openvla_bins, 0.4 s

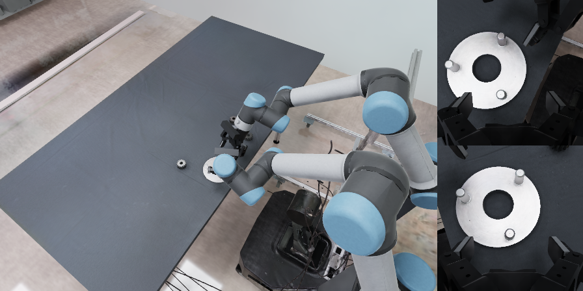R 42 32 1248, -37 74 57, -56 -66 50, 85. L 31 116 1168, 5 18 98, 100 8 -6, 85. Camera 1081, 0 -60 -80

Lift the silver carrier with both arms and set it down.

128 128 128 128 128 128 255 128 128 128 128 128 128 255
